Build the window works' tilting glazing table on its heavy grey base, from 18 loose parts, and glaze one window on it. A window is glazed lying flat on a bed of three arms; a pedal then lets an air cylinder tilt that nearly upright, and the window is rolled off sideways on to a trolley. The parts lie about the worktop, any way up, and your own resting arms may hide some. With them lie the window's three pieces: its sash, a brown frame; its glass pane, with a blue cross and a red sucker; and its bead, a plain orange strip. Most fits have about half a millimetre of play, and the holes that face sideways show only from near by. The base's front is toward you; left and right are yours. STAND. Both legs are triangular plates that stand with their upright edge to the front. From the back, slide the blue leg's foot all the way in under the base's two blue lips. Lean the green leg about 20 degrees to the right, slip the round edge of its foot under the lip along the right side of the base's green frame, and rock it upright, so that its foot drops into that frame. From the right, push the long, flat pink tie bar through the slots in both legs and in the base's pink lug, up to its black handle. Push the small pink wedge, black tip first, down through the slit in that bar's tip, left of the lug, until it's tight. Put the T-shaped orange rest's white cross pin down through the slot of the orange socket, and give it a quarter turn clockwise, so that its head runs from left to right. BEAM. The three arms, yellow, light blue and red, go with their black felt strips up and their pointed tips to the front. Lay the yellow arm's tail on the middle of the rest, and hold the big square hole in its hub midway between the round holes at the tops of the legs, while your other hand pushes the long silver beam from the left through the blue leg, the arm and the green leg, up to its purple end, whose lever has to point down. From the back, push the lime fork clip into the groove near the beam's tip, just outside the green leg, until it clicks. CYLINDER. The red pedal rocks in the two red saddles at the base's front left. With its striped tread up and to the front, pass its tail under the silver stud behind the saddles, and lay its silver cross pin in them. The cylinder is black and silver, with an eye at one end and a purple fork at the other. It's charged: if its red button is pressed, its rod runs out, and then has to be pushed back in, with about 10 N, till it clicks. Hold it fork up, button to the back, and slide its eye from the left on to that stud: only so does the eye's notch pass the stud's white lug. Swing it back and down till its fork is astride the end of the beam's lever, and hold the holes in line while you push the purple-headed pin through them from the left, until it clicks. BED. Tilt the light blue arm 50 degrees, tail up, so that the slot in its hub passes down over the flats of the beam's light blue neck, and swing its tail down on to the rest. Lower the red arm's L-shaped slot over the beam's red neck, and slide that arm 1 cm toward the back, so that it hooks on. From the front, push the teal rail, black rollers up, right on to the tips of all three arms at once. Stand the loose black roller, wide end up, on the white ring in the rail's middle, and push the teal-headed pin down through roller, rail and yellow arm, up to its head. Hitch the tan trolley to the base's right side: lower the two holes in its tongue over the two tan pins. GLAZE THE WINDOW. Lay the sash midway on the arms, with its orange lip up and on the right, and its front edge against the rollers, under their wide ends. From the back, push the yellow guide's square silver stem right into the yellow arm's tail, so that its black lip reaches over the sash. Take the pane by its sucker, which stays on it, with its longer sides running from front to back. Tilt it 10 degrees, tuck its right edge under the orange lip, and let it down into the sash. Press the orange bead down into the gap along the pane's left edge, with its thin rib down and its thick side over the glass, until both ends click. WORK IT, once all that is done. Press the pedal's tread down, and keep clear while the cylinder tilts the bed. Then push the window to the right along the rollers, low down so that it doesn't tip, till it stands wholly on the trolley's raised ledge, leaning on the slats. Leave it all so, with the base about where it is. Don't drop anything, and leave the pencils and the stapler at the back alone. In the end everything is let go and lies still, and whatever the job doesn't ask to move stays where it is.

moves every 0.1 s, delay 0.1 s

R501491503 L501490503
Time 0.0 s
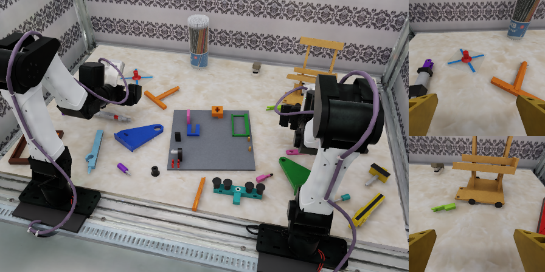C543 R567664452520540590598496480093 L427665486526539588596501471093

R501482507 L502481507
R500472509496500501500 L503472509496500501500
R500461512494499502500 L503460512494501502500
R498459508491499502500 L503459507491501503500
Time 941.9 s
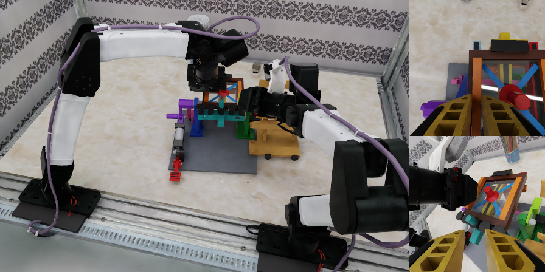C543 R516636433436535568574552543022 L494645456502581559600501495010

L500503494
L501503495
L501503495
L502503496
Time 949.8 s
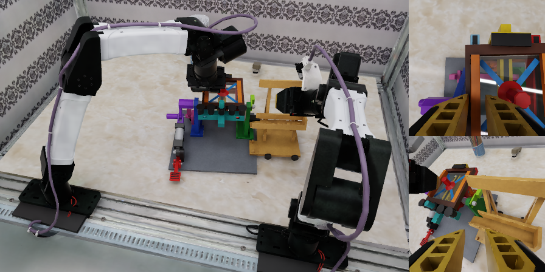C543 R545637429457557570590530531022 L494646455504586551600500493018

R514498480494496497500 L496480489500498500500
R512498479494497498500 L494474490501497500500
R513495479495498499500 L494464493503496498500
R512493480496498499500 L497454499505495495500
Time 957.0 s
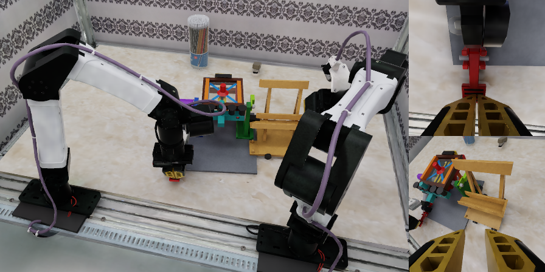C543 R556632419461564566592526529022 L473680404502600500600498494000

L497503500
L497503499
L497503500
L497503500
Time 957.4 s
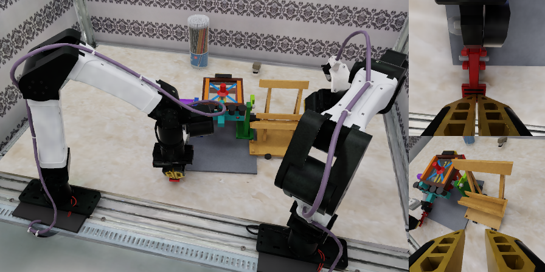C543 R556632419461564566592526529022 L473680404502600500600498494000

L497502500
L497502500
hold
hold
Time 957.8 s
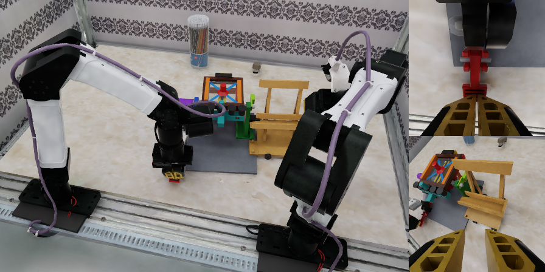C543 R556632419461564566592526529022 L473681404501600500600499494000

hold
hold
hold
hold
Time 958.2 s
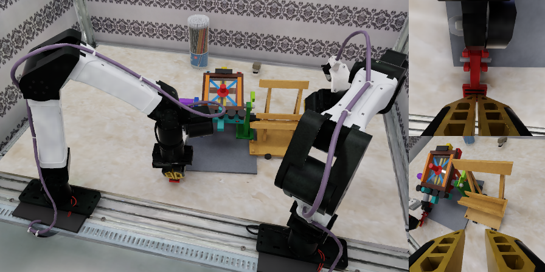C543 R556632419461564566592526529022 L473681404501600500600499494000

hold
hold
hold
hold
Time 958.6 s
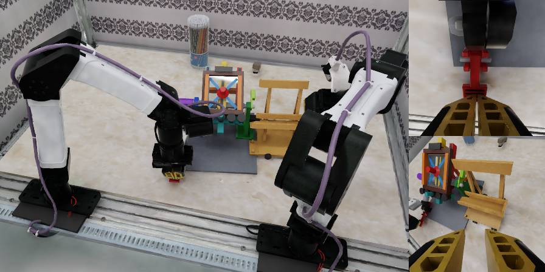C543 R556632419461564566592526529022 L473681404501600500600499494000

hold
hold
hold
hold
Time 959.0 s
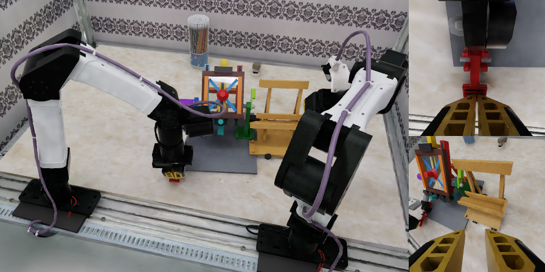C543 R556632419461564566592526529022 L473681404501600500600499494000

hold
hold
hold
hold
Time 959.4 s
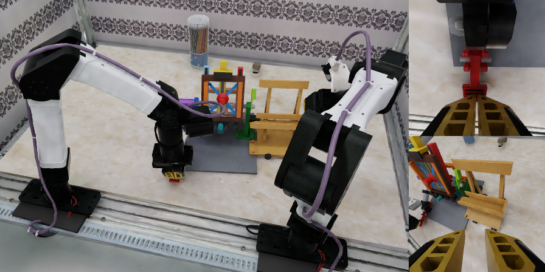C543 R556632419461564566592526529022 L473681404501600500600499494000

hold
hold
hold
hold
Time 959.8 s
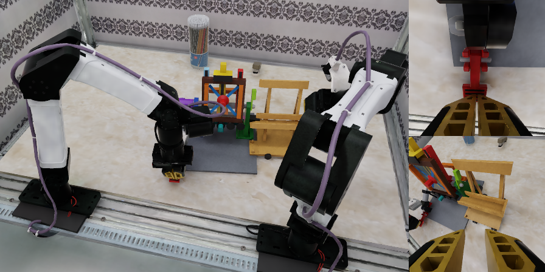C543 R556632419461564566592526529022 L473681404501600500600499494000

L498493498
L497486496
L496480495
L500475496500501499500
L506472496500501496500
L509470497501501493500
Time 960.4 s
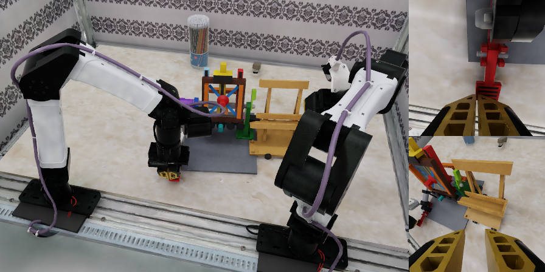C543 R556632419461564566592526529022 L468679403493600498600507494000

L511470497501501492500
L514469497501501490500
L516471498501501489500
L516474498502501489500
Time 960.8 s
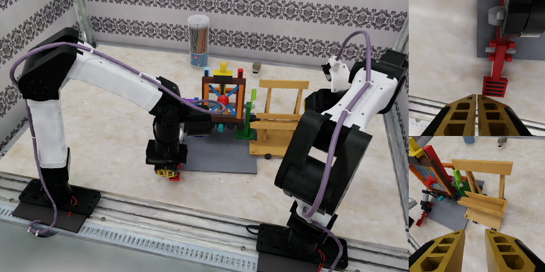C543 R556632419461564566592526529022 L467677403491600498599509494000

L516476498501501489500
L517477498501501489500
L518477498502501488500
L518477498502501488500
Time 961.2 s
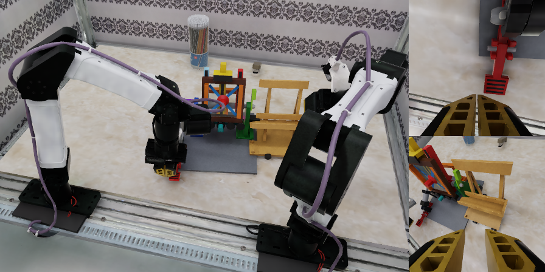C543 R556632419461564566592526529022 L467676403491600498599509494000

L516480499501501489500
L512487499501500492500
L507495498500500496500
L504500497
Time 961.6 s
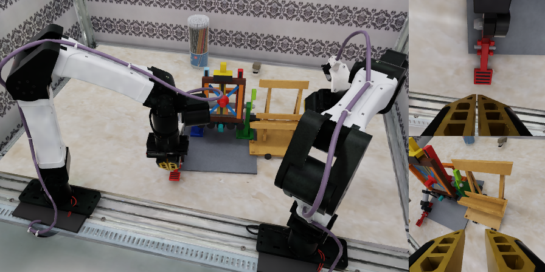C543 R556632419461564566592526529022 L470671403499600500600501494000

L504501498
L504501499
L503501500
L503501500
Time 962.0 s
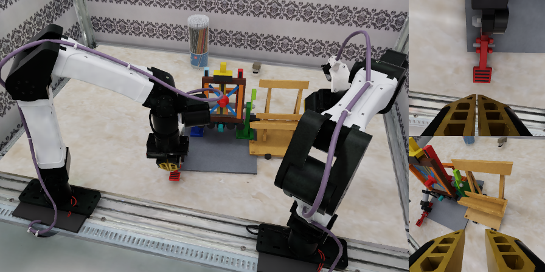C543 R556632419461564566592526529022 L470671403500600499600500494000

L502501500
hold
hold
hold
